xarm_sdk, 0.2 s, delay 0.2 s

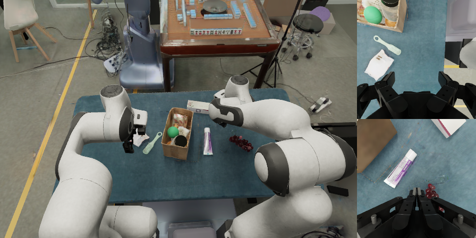R 495 -187 182, 1 2 -100, 60 -80 -1, 1. L 327 249 303, -1 -2 -100, -100 -1 1, 85. Camera -125 45 1134, 57 1 -82, 0 -100 -1
right.set_servo_cartesian([494.6, -186.6, 181.7, -179.7, -1.1, 36.7])
right.set_gripper_position(13)
left.set_servo_cartesian([326.7, 249.4, 302.5, 179.4, -1.1, -89.5])
left.set_gripper_position(849)

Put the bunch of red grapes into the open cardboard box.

right.set_servo_cartesian([469.1, -252.1, 151.3, -179.9, 0.1, 49.4])
right.set_gripper_position(532)
